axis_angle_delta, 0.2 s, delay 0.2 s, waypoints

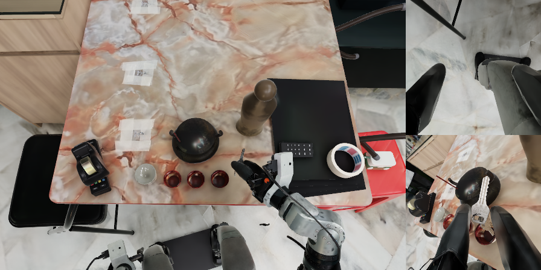R 271 -165 470, 80 40 -45, 9 -82 -57, 19. L 153 225 88, 36 9 -93, 12 -99 -5, 75. Camera 144 -33 1080, 35 -9 -93, -25 -97 0

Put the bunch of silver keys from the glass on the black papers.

right position: 0.7 -12.4 -0.7; rotation: -0.29 0.32 -0.90 19.6; gripper: 0.0
left position: 0.0 0.0 0.0
